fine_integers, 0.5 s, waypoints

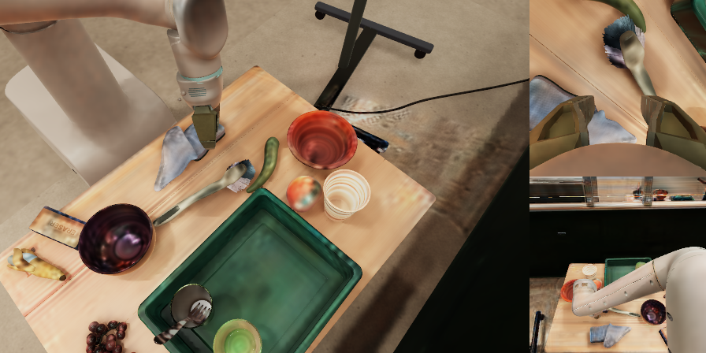R 477 72 115, 26 -17 -95, 64 -71 30, 84. Camera 833 -151 719, -31 34 -89, 74 67 0
47711,7193,11522,26791,10438,2608,8406

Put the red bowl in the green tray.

54623,26273,10829,24883,12306,2818,7742
